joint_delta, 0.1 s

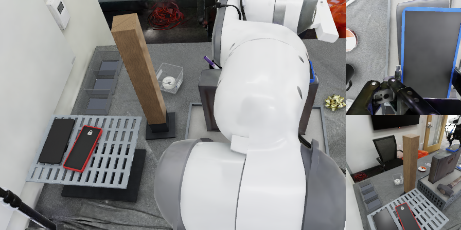R joints 16 10 -27 -99 3 107 -105, 599 -94 375, -3 -2 -100, -100 -4 3, 71. Camera -10 4 1066, 55 21 -81, 13 -98 -16

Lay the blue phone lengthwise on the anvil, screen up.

R495514501492525529500484
